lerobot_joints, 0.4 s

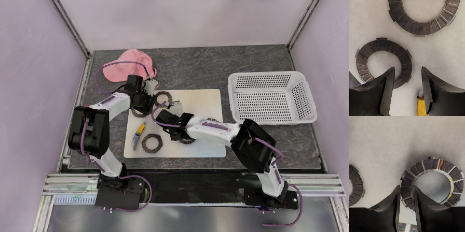R joints 63 120 87 -38 22 43, 230 84 38, 47 14 -87, 29 -96 0, 20. L joints -7 96 54 -20 9 17, 351 247 35, 44 -22 -87, -43 -90 1, 40. Camera -133 5 945, 44 10 -89, 11 -99 -6
{"right_j1.pos": 63.2, "right_j2.pos": 119.7, "right_j3.pos": 87.5, "right_j4.pos": -37.6, "right_j5.pos": 21.9, "right_j6.pos": 43.0, "right_grip.pos": 24, "left_j1.pos": -6.7, "left_j2.pos": 96.4, "left_j3.pos": 54.5, "left_j4.pos": -20.4, "left_j5.pos": 9.2, "left_j6.pos": 17.2, "left_grip.pos": 49}

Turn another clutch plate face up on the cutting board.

{"right_j1.pos": 63.1, "right_j2.pos": 119.5, "right_j3.pos": 87.4, "right_j4.pos": -38.5, "right_j5.pos": 21.9, "right_j6.pos": 42.9, "right_grip.pos": 0, "left_j1.pos": -6.7, "left_j2.pos": 96.6, "left_j3.pos": 54.5, "left_j4.pos": -20.4, "left_j5.pos": 8.9, "left_j6.pos": 17.3, "left_grip.pos": 49}
